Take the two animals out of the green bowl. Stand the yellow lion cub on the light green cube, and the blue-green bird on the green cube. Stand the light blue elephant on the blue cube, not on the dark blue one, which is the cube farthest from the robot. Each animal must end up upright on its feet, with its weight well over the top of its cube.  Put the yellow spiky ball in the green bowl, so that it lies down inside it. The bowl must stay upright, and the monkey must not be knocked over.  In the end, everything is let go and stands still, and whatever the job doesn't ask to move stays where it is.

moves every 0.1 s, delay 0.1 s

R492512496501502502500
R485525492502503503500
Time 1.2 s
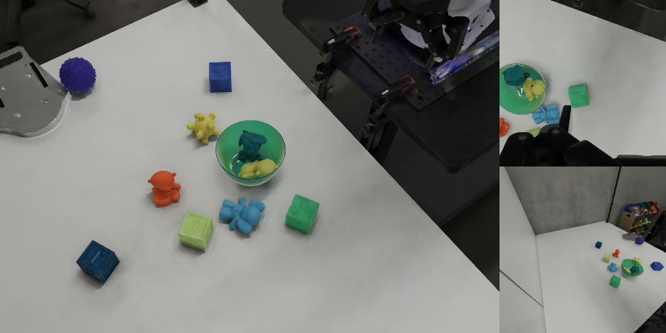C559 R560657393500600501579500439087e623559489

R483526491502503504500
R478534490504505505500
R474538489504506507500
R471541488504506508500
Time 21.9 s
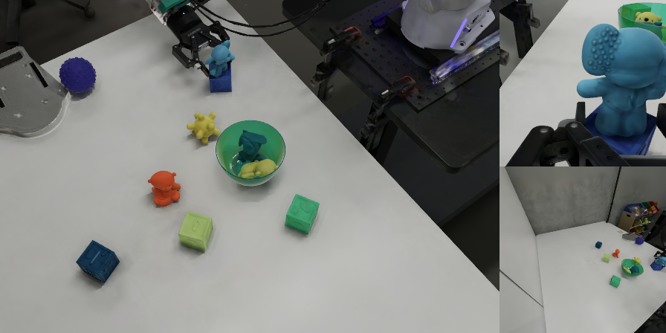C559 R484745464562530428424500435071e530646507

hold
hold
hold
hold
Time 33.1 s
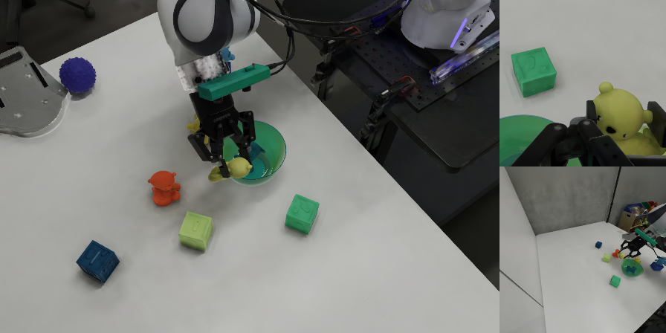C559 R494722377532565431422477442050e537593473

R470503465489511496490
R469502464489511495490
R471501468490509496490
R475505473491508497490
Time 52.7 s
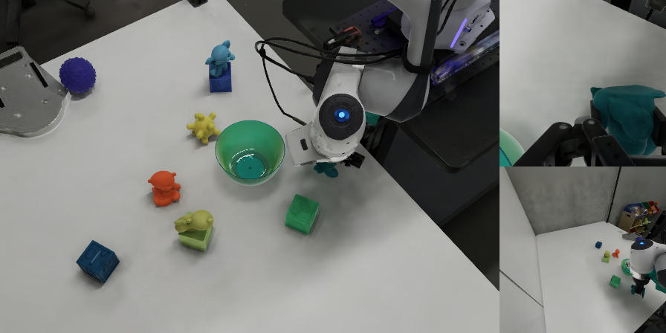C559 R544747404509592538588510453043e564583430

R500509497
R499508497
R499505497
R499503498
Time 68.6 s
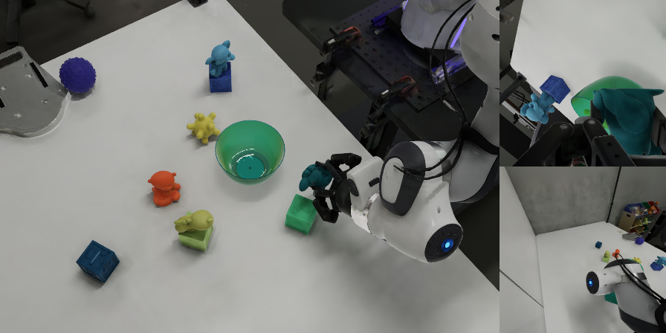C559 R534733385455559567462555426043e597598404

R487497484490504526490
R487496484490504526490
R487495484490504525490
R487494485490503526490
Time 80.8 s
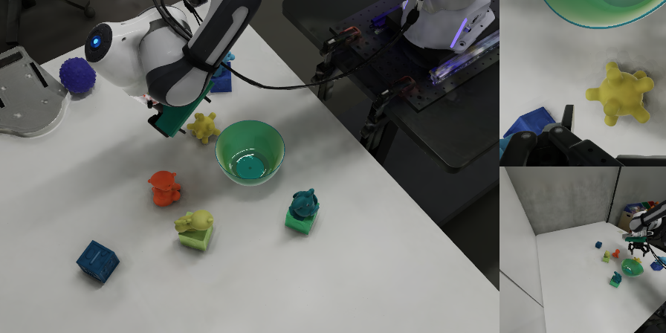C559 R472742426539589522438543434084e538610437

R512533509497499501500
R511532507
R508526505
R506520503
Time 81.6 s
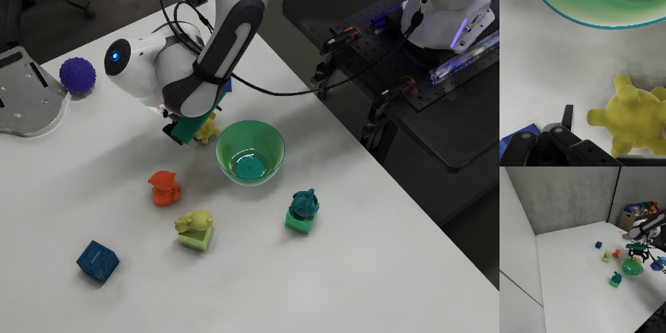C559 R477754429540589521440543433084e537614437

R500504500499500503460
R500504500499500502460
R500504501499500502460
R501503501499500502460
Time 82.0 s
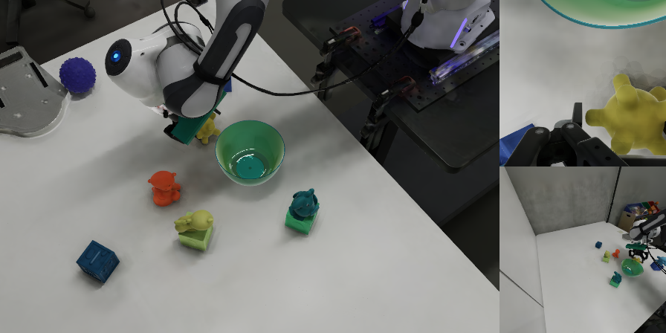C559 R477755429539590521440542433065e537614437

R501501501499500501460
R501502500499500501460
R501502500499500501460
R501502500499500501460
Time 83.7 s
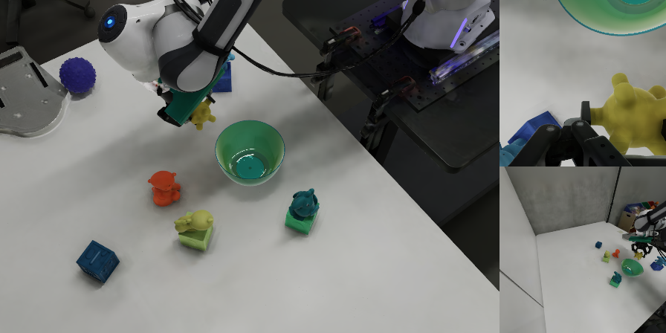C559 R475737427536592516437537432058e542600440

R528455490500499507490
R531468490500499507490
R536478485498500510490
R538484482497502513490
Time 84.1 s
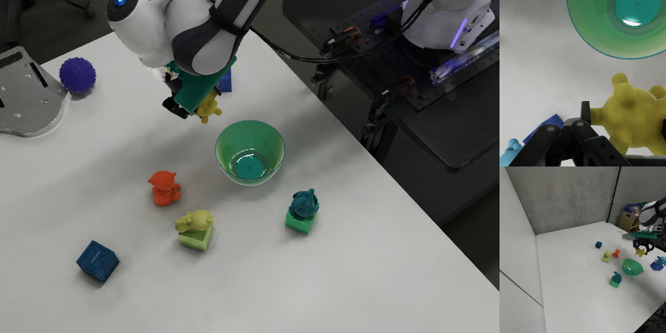C559 R480727423531594514437531429058e549589441

R538487480496503514490
R541487476494504514490
R540486474494504513490
R536486476494504512490
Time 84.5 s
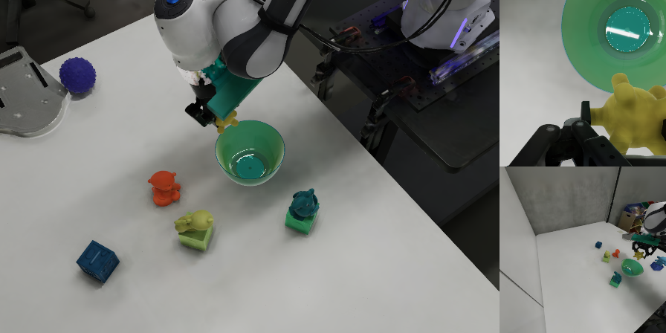C559 R490727416517598509433518428058e558580440

R528486481495504509490
R521491486496504507490
R515496489496504505490
R510499490497504504490
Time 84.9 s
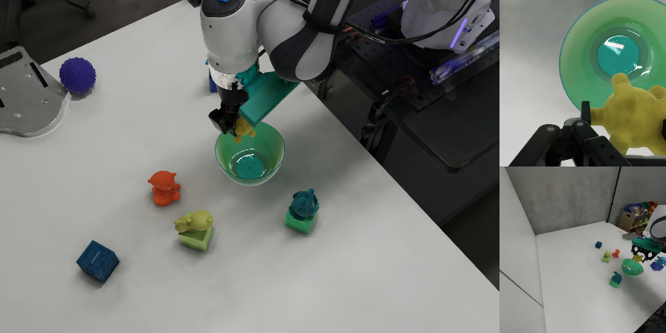C559 R498726410507600504432508427058e565575441

R508500490498503503490
R506499490498503503490
R505499489499503502490
R504499489499503502490
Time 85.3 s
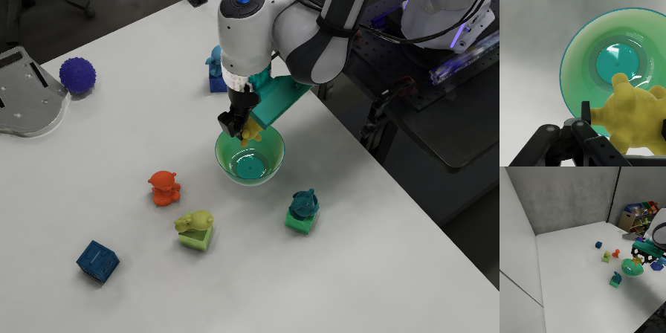C559 R501729408503600502431503427058e566575441

R504499489499503502490
R502499489499503502490
R501498491499503501490
R499497492499503500490
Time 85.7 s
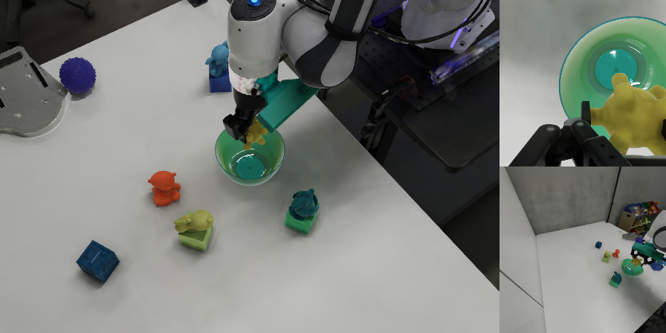C559 R503730407500600500431501427058e566575440

R498497492500503500490
R497496493500503500490
R497496493
R497496493
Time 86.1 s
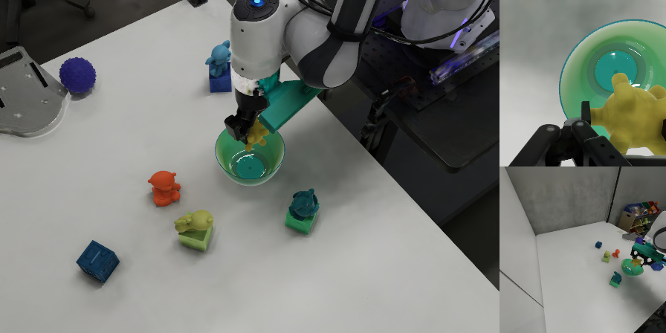C559 R503730407500600500430500428058e566575440

R497496494
R498497497
hold
hold
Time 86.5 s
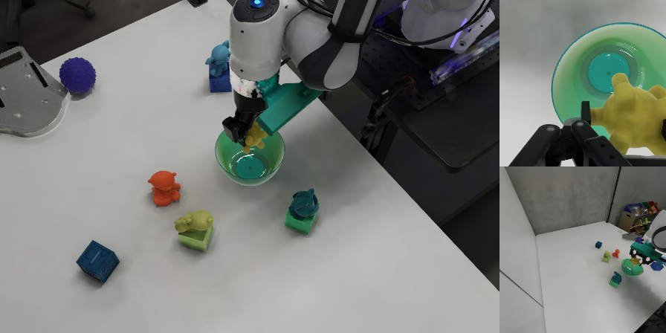C559 R502729405499600499429499430058e567575439

R501500502
R500500502
hold
hold
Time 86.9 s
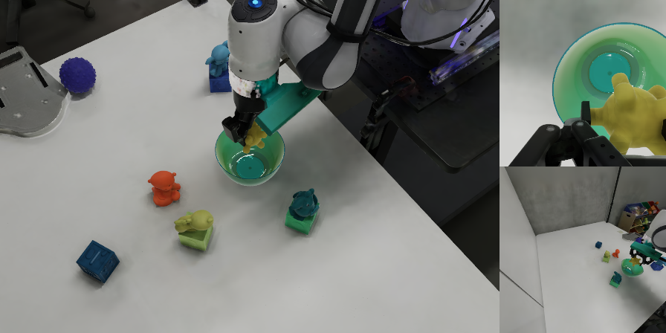C559 R502729405500600500429500430058e567575439

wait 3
R500510501
R499520501
R499533501
R497541500
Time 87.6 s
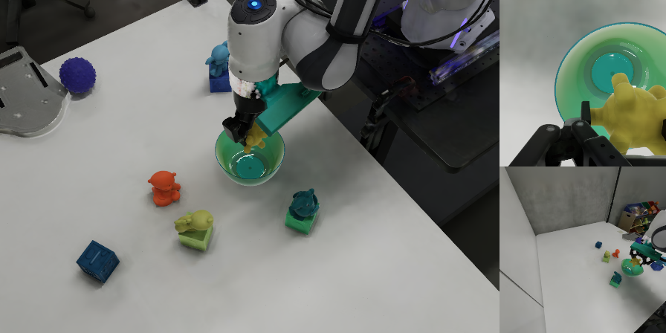C559 R503730406501600501429501430058e566576439

R495539497
R494537496
R494532496497501501490
R494528495497500501490
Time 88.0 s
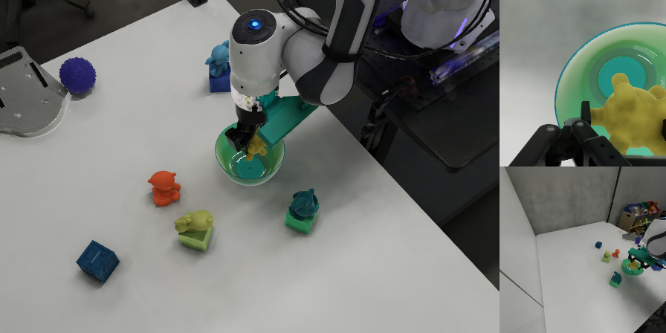C559 R504740406502600503429503429058e562581435

R494524496497500501490
R494519496497500501490
R495517496496500501490
R496516496496500501490
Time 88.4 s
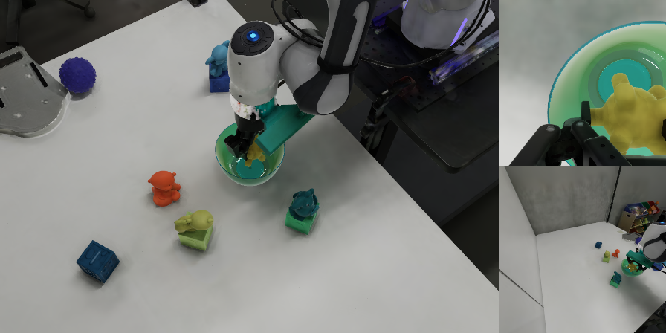C559 R503745406502600503429504430058e559585433

R496516496496499501490
R496515496497499501490
R496514496497499501490
R496512496497499502490
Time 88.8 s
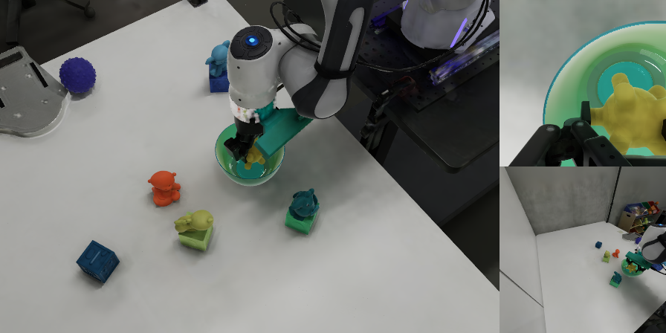C559 R503748406502600503428504430058e557587432

R497510496497499502490
R497509497497499501490
R498507497497499501523
R497507497497499501523
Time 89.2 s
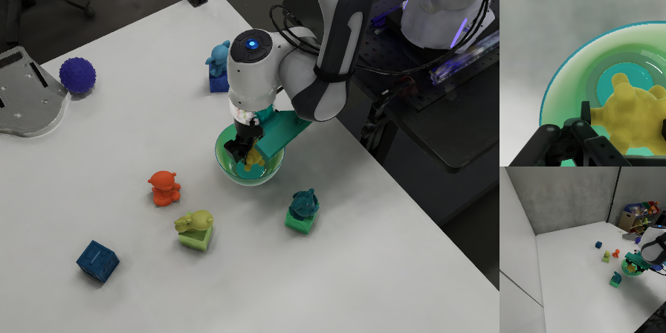C559 R503749406502600503429503430058e556588432

R498506497497499501523
R498506497497499501516
R498506498497500501506
R498504499
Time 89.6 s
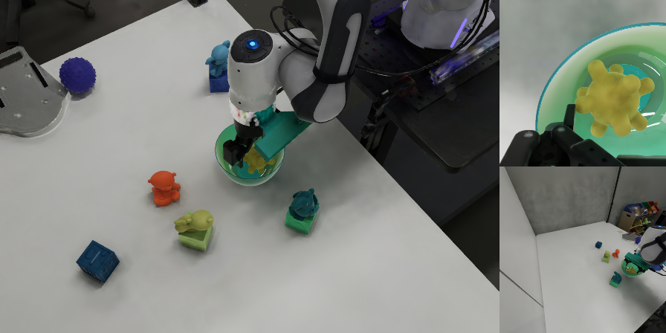C559 R503750405501600501429502430081e556589432

R499503500
hold
hold
hold
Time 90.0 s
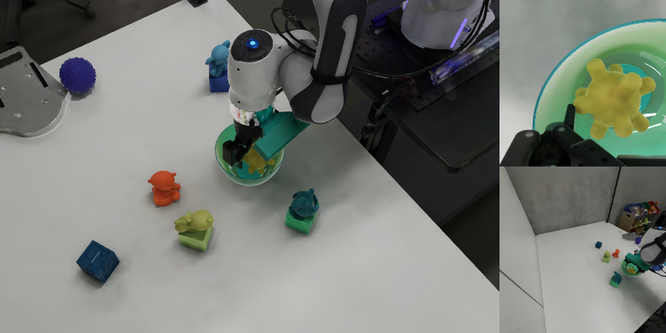C559 R502751406501600500429500430081e554590432

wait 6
R500486501
R500473501
R500454501
R503438503
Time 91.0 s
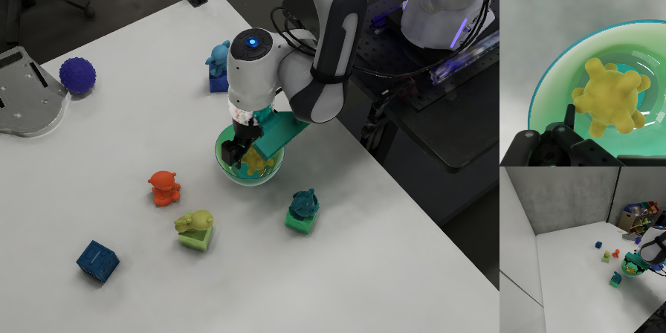C559 R501749404500600499429499430081e555588433

R507425505502500498506
R511417507502499498506
R513414509502500498505
R514414510503501498500
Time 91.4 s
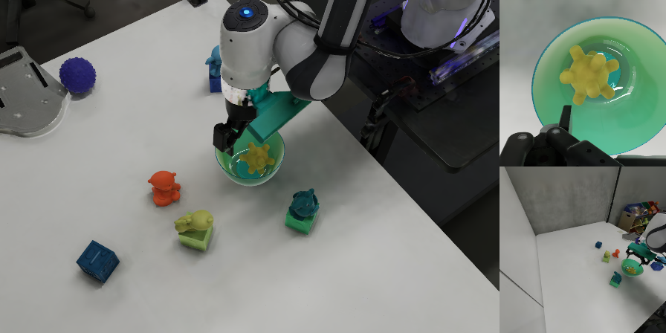C559 R498731403499600498430498429087e564578439

R515438512503501499500
R514462512503502499500
R514483512503502499500
R511495512504502499500
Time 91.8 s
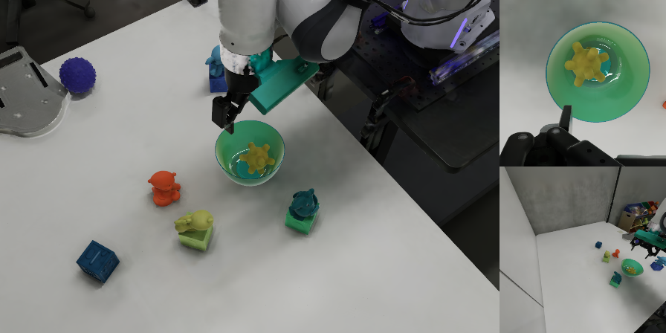C559 R499713403499600496430497429087e573568447

R509499510504501499500
R507498509504501499500
R505497507503501499500
R503495504
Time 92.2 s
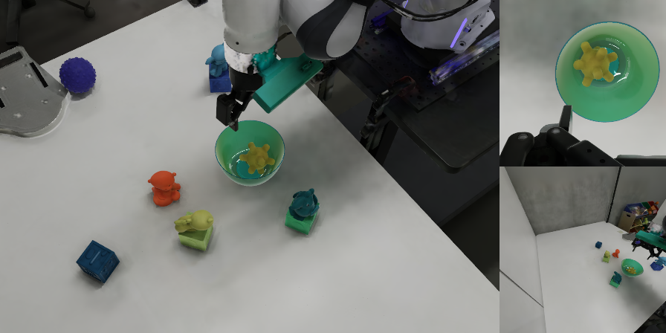C559 R501713405500600499430499429087e574567448

R502495502
R501497501
hold
hold
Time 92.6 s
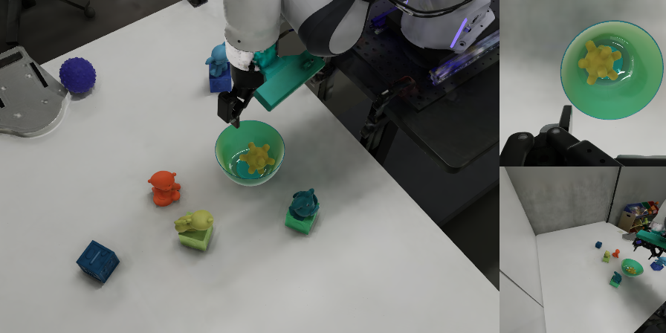C559 R502712405501600500429500430087e575566448

hold
hold
hold
hold
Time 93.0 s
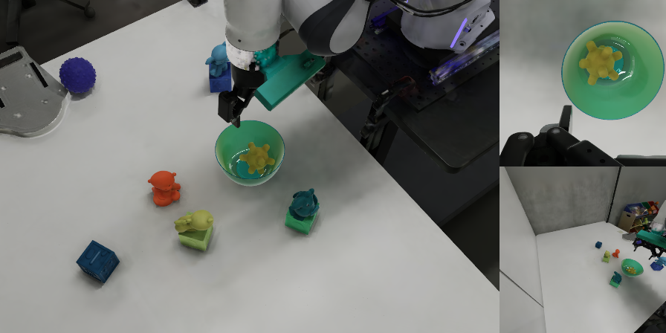C559 R502712406501600500429501430087e575566449

hold
hold
hold
hold
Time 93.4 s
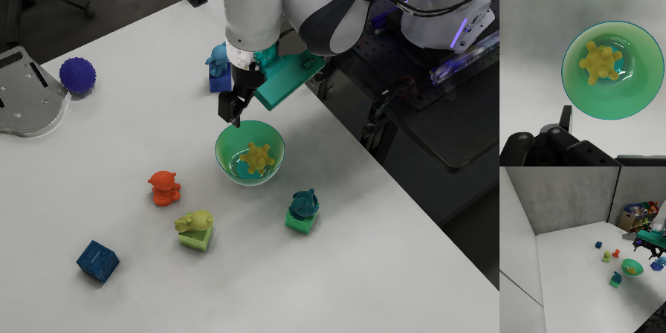C559 R502712406501600500429501430087e575566449

hold
hold
hold
hold
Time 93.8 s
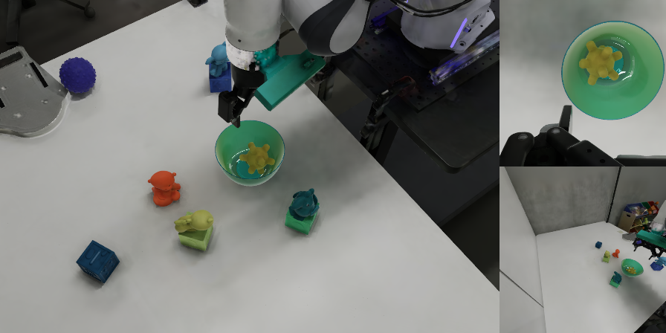C559 R502712406501600500429501430087e575566449

done
